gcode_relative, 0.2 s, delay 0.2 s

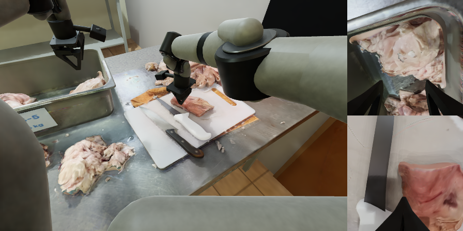R 566 25 47, 2 -1 -100, 80 -60 2, 0. L 572 363 213, 10 3 -99, -98 -18 -10, 51. Base. Camera 63 59 502, 69 -1 -73, 0 -100 2

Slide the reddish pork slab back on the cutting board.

T1 G91 G1 X2.5 Y3.8 Z0.6 A0.4 B-0.3 C0.5 S0.0
T2 G91 G1 X0.0 Y0.0 Z0.0 A0.0 B0.0 C0.0 S51.2
